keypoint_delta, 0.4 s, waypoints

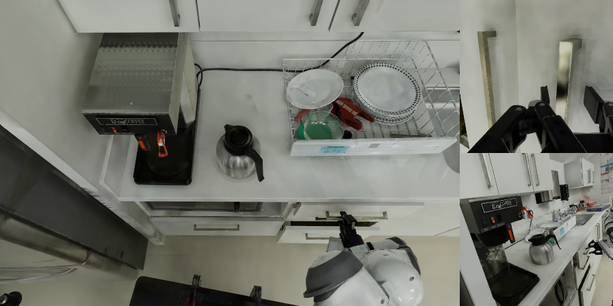R 417 1134 291, 0 52 85, 0 -85 52, 43. Camera 1023, -1 89 45, 100 1 0

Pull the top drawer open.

R502503501499506498500498503
